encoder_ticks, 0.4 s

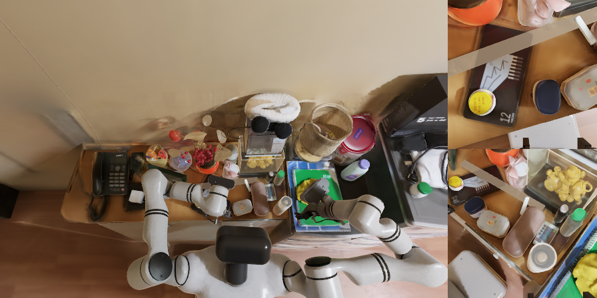R joints 19 42 -67 -125 -66 -100 190, 226 -258 245, 20 20 -96, 70 -72 0, 64. L joints -77 -93 122 112 99 106 -271, 214 60 125, 3 -1 -100, -21 -98 0, 64. Camera 23 34 1190, 42 2 -91, 5 -100 0
2269,2523,1287,624,1298,911,4206,64,1175,984,3435,3322,3173,3249,-1032,64

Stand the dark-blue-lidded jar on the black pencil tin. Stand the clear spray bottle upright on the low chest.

2293,2519,1269,613,1305,917,4218,64,1149,964,3441,3299,3175,3251,-1055,64
